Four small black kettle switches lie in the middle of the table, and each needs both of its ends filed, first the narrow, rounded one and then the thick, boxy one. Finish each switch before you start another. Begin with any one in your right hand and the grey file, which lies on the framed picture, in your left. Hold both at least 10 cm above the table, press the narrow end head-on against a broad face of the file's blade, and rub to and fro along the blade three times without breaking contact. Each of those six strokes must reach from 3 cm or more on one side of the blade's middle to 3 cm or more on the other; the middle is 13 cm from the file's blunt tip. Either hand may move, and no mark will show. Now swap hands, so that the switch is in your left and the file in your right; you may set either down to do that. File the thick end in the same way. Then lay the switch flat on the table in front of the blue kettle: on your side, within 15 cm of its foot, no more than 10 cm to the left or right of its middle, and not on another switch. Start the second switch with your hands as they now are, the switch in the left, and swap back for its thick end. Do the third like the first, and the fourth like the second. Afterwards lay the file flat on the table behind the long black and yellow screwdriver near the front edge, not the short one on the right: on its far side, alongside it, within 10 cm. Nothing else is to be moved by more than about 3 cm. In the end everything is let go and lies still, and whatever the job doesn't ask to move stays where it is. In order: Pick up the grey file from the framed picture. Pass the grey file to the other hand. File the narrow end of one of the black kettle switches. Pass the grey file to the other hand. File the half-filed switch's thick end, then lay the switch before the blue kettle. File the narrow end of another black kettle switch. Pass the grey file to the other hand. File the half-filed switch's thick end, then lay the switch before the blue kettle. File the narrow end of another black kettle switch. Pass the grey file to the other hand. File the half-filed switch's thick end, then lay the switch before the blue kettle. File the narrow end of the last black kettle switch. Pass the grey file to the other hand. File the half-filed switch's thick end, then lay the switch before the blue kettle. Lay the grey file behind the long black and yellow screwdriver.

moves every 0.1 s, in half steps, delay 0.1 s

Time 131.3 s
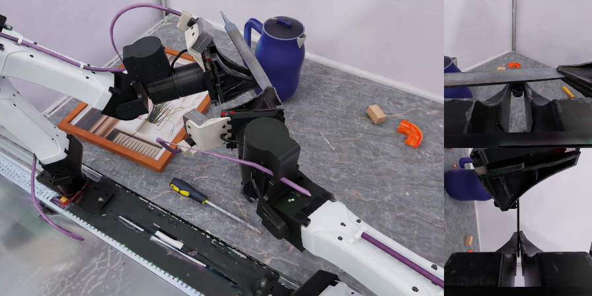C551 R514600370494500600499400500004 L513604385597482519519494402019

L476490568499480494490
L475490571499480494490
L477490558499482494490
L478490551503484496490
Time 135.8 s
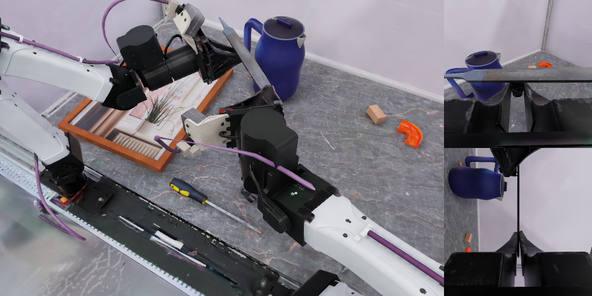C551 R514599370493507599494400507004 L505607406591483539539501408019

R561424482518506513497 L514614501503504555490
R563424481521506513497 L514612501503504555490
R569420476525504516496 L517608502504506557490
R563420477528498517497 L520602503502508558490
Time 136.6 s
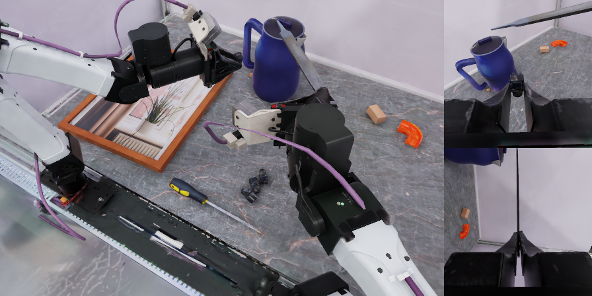C551 R537596365509510599496401511004 L506615410591500542541519411019

R554432482525490509497 L517610497501514564490
R542424481530492509497 L515600494499514556490
R536418482533488507497 L512606493498516558490
R531416485532484505497 L509612495499518560490
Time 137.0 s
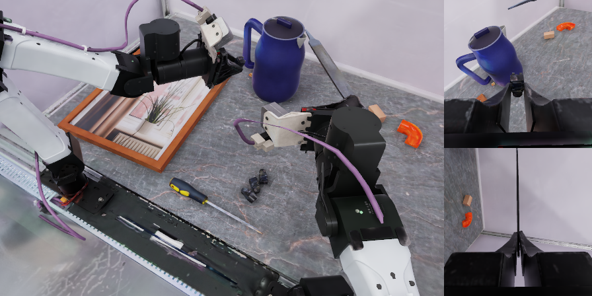C551 R550598361515514598499401514004 L507620412590512542538528412019

R536416487533484502497 L510610497498518563490
R529412486534486499497 L510616497499522569490
R501408493536480498497 L509622495500526575490
R473404501537476496497 L507628496501530580490
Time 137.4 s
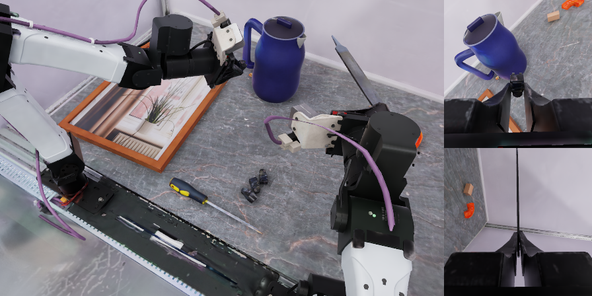C551 R562599359519516597504401515004 L508625415587525542530539413018

R465402503537476493497 L503636496498532583490
R469402501536480491497 L497638495495534583490
R475400500536484491497 L493636492494536584490
R478400498536488491497 L489636488493538582490
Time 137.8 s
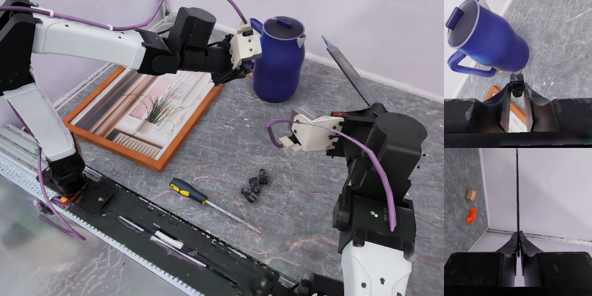C551 R560600359513516598505401515004 L511632420581545538513550415019

R483400498536490491497 L488634486490540581490
R485402497536492491496 L483634482487544580490
R487404498536492491496 L480634481485544579490
R493412499532496491497 L476632477482546579490
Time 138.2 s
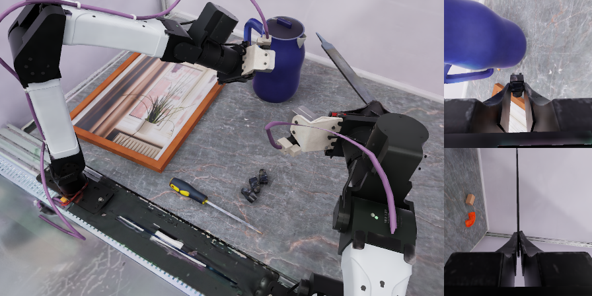C551 R558598359510513599505401513004 L513641425570563533489555417019

R497428499527498492497 L473628472478546576490
R503450501519500494497 L468614463476538564490
R503472501513502495496 L465608458475536557490
R503486501507502496497 L462602452474532553490
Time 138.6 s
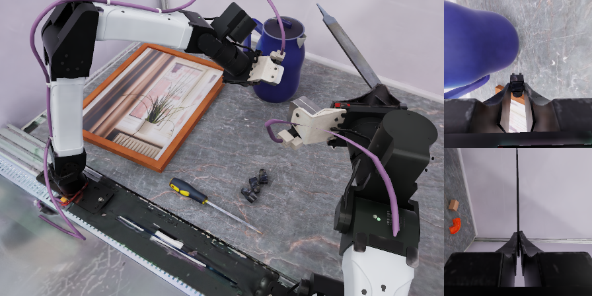C551 R557589359508502600502400502004 L514649429558578525466551421019

R503496501 L468594454473530550490
R504504503 L468592454473528547490
R504510503 L464586451473524542490
R504512503 L463582450472522541490
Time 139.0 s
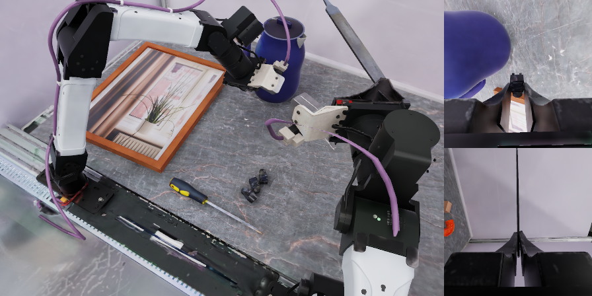C551 R557586359508498600501400498004 L513654429550584520454546424019

R503512501 L466580450471522539490
R503512501 L468580451471522539490
R501512502 L466580450470520537490
R504512503 L462576448471516534490
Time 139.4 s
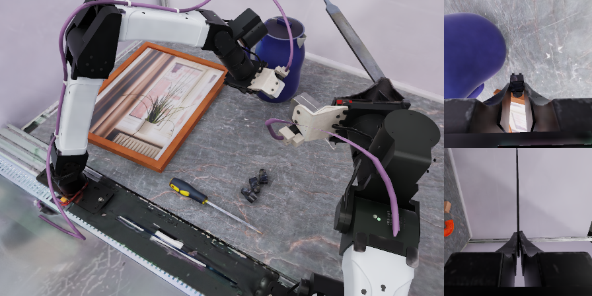C551 R557586359508498600501400497004 L513656429545588517447542427019

R504512503 L462568448472514532490
R503512501 L465562449473512529490
R500510500 L467560449473510526490
R500510500 L468562451473510526490
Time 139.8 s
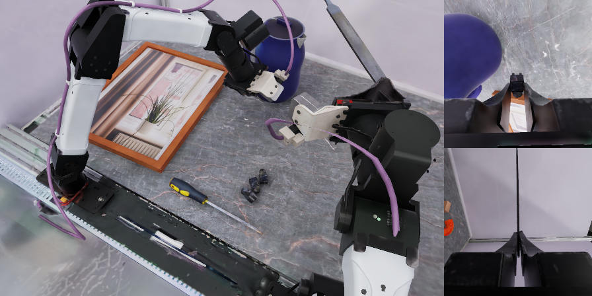C551 R557586359508498600500400497004 L513658429542589515443539427019

R501512502 L467560452475508525490
R501512502 L468544458479506521490
R501510502 L473522467485504515490
R500506500 L477504479491502509490
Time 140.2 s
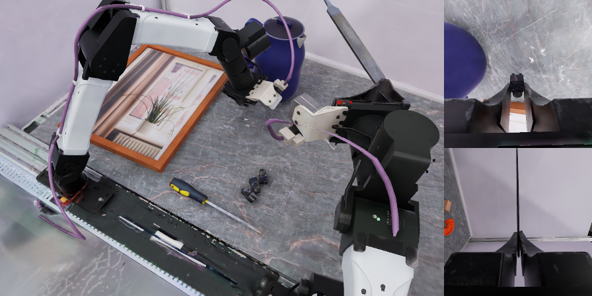C551 R557587359508498600500400498004 L511665425536593507439529426019

L482500487495500507490
L487498493
L492496498
L498494501
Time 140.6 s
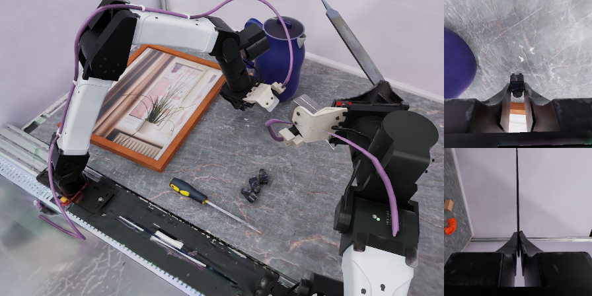C551 R557587359508499600501400499004 L508666423532595503437524426019

L501492502
L502492503
L502492503
L502492503
L502494503
L502494503
L501494502
L502494503
L502494503
L501494502
L501494502
L501494502
L503496501
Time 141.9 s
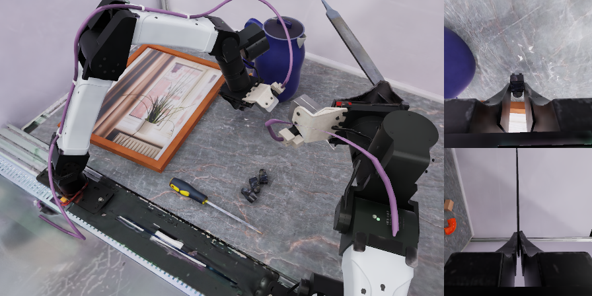C551 R557588359508499600501400499004 L508665423532595503438524426019

L504508503
L505518504
L505530509
L505538509
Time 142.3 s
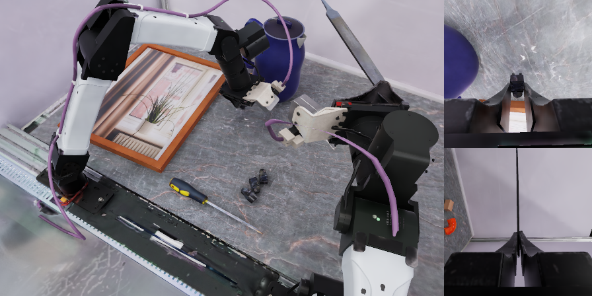C551 R557588359508499600501400499004 L509665424534594504438526426019

L503546510
L499554507497502506490
L497556504495502507490
L495562503494502510490
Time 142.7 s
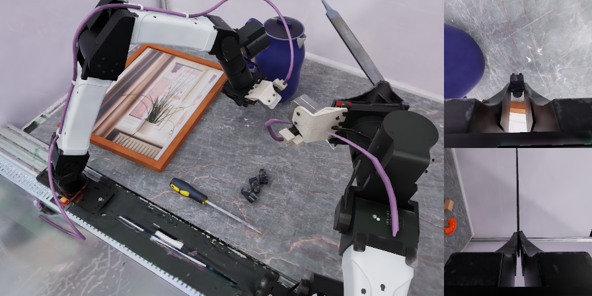C551 R557588359508499600501400499004 L511664425537593506439529426019

L495568503494502510490
L495570503494502510490
L494568506494502510490
L493562504494502510490
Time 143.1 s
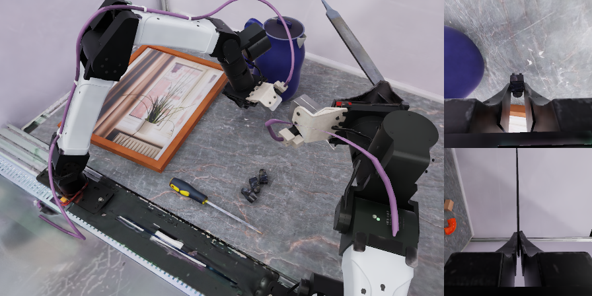C551 R557588359508499600501400499004 L512666425536593506439529426019

L490558503494502510490
L489554501496502509490
L489550501495502507490
L489550501496502509490
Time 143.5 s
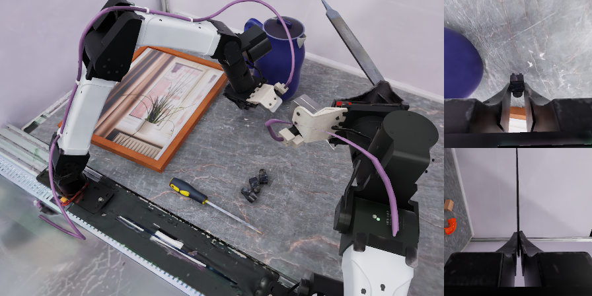C551 R557588359508499600501400499004 L512667426536593506439529426019

L486552499494502510490
L485550497494502510490
L486538496493502508490
L494518497
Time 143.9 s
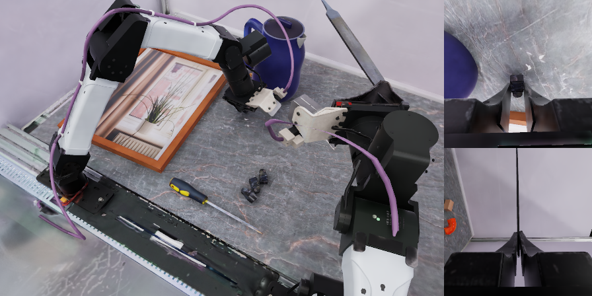C551 R558588359508499600501400499004 L511673426533594504438526426019

hold
L503496496
L503496496
L503496496499500498526
L503496496499500498526
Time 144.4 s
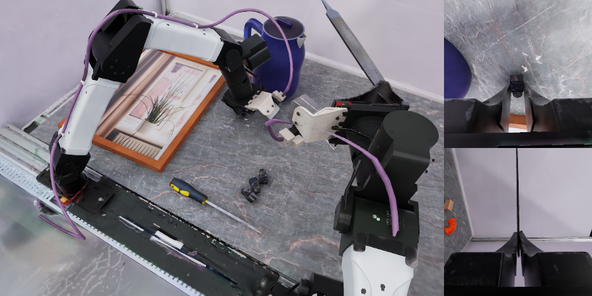C551 R558588359508499600501400499004 L510674426532595504437524426019

L503496496499500498524
L491502484493500504500
L488504482492500507500
L489504481492500507500
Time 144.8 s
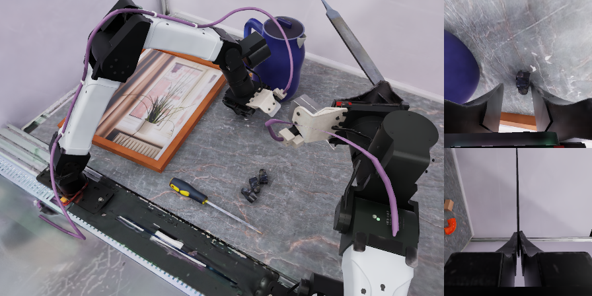C551 R558588359508499600501400499004 L512673428535593507438529427043

L488504479492500507500
L489502481492500507500
L488502482492500507500
L489482483492500507500
L490460485494500506500
L492434482494506506510
L507406487497510499510
L517404465499524498507
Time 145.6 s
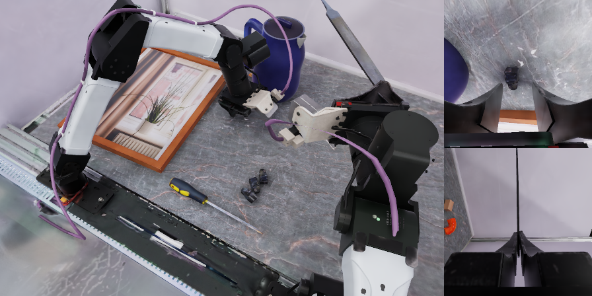C551 R558588359508499600501400499004 L508671425529596501436520426049

L521416438500540500500
L517442411497550504500
L518450396497556504500
L520448425500544496500
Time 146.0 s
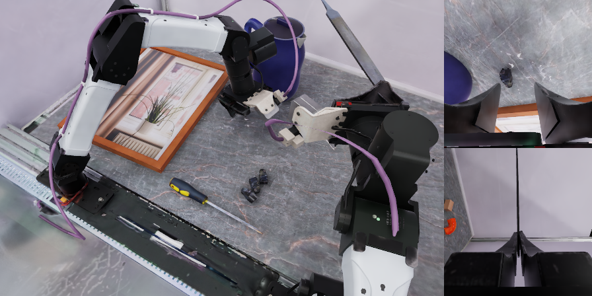C551 R558588359508499600501400499004 L509666417522597493424513436053

L521446431501542493500
L524446432500542491500
L524444443501536490500
L526444431500540491500
